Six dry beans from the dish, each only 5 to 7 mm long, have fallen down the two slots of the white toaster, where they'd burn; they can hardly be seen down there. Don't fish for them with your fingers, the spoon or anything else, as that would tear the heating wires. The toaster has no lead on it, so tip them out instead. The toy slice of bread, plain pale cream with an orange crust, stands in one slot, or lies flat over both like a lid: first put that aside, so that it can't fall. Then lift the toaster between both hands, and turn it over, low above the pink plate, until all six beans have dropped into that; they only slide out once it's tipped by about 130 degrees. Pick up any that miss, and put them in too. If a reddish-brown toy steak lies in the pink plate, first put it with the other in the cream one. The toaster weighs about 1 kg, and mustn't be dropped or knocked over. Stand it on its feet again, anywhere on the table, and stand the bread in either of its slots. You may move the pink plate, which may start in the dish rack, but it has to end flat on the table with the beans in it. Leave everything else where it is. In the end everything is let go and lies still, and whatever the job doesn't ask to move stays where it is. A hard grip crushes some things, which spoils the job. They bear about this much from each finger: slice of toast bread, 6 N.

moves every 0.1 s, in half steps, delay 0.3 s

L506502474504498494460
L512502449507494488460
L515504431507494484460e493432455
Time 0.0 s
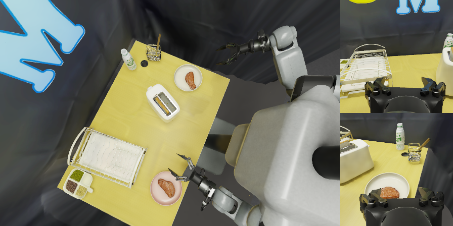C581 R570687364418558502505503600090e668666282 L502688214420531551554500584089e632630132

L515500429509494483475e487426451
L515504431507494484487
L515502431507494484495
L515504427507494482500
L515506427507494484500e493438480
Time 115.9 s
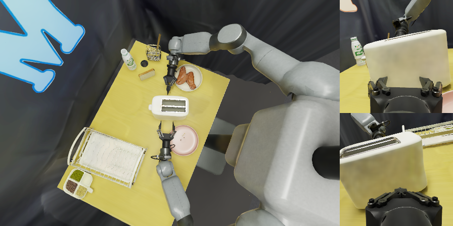C581 R497720314482543411406518527002e575630351 L496719272504520598598519493080e526652132

R503476518500516500500 L501490488
R501474520500516500500 L499488486
R503474520500516498500 L501488486
R503482516502512498500 L501492490
R499486518504510498500 L501492492
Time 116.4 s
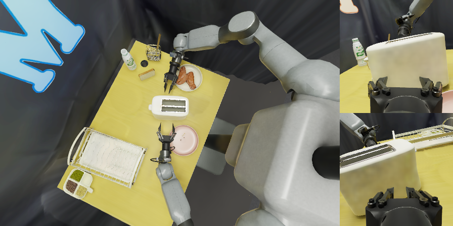C581 R496714318471543415410517539031e584624358 L496716268504520598598519493080e526649129

R491488521504512498500 L501490490
R484488525504514498500 L499490486
R486488525506514498500 L501490488
R489490521506512498500 L501490490
R489492521506512498500 L501490490
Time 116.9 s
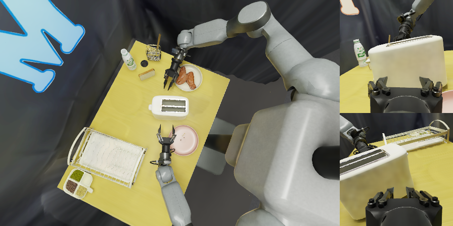C581 R494711322462546419415517550031e591618362 L496714265504520598598519493080e526647127

R485496521506512496500 L499490490
R482496523506510496500 L499490490e511496489
R480496523506510496500 L501488490e511496489
R480496523506510496500 L501490488
R487496517506508498500 L499494490
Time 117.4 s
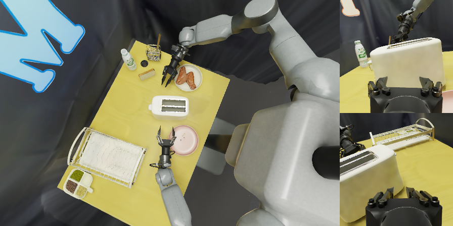C581 R490709328455551426421516559031e595614364 L495711263504520598598519493080e527644124

R485498519506508498500 L499492492
R485500521506510496500 L501490492
R480500523508510497500 L501488490
R481498521506510496500 L501488490
R480498523506510496500 L499488490
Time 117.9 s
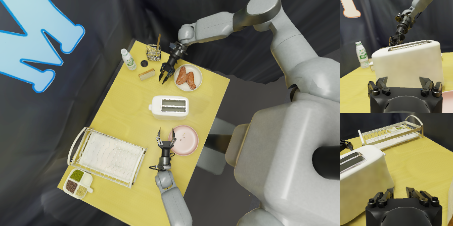C581 R485708333451556433426514566031e595612364 L495709260504520598598519493080e528642122

R483498519506508498500 L501490492
R483498517506508498500 L500490494
R483502519506510496500 L501486492
R481500521506512496500 L499486492
R481500519506510498500 L501486492
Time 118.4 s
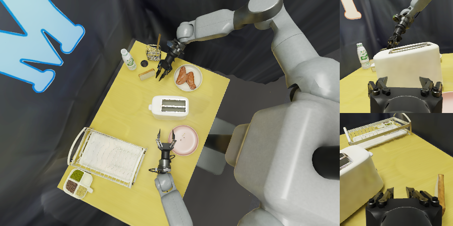C581 R480708338447561441433512573031e595610365 L495706258504520598598519493080e528639120

R481498517506510498500 L501486492
R485500515506508498500 L501490492
R483498513504508498500 L501490492e511496491
R481502519506510496500 L501486492e511494491
R479500519506510498500 L499486492
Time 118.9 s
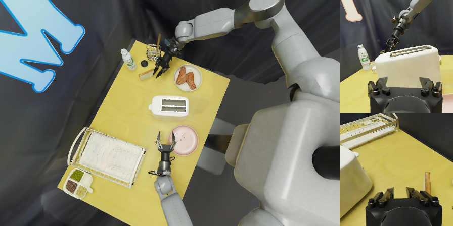C581 R475708344443565450440509579031e594609365 L495703256504520598598519493080e528636118

R481498515504510498500 L498488494
R485500513504508498500 L500490494
R483496511504508498500 L500490494
R485498509504506500500 L500492496
R486496505502504500500 L500494496
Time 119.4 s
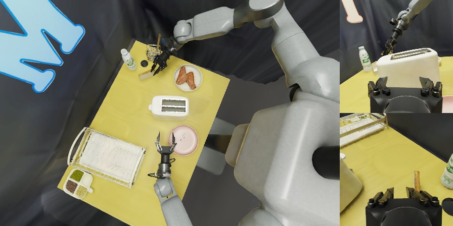C581 R471709349441569458447506585031e593608365 L495699254504520598598519493080e530634116

R487498507502506500500 L500494496
R487498511502506500500 L498494496
R489498507502504498500 L500494498
R489498507502504498500 L500494498
R489496507502506500500 L500496498
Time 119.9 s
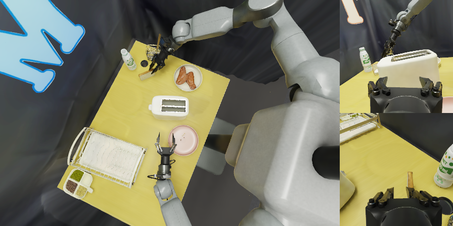C581 R468709352439570463452504587031e592607364 L495697253504520598598519493080e530632115

R491498509502506500500 L498496496
R492498505 L498496496
R491498507502504500500 L498496498
R491498507 L500496498
R492498505502504500500 L500496498
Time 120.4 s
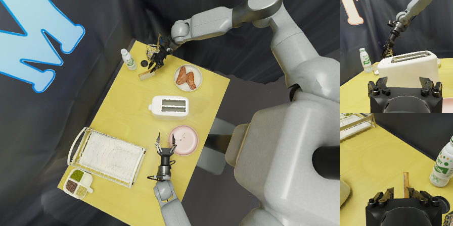C581 R466709354439572467455503589031e591607364 L495696252504520598598519493080e530631114

R492498505502504498500 L500496496
R492498505502504498500 L500496498
R490496505502504500500 L498496498
R490498505 L500496498
R494498502
